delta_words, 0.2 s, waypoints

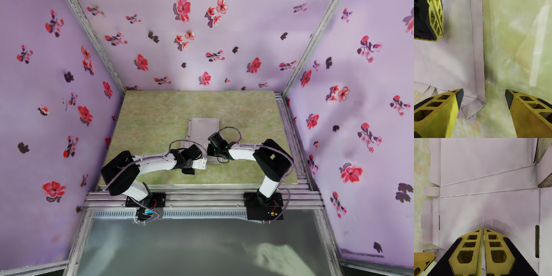R 27 936 449, -36 83 42, 92 39 1, 0. L -74 926 362, 21 93 31, -6 33 -94, 69. Camera 951, 1 87 50, 100 -1 0

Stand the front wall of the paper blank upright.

R right 7 down 5 near 2 tipnear 1 tipright 1 L right 13 up 7 away 15 tipaway 4 ccw 1 tipright 3 open 1
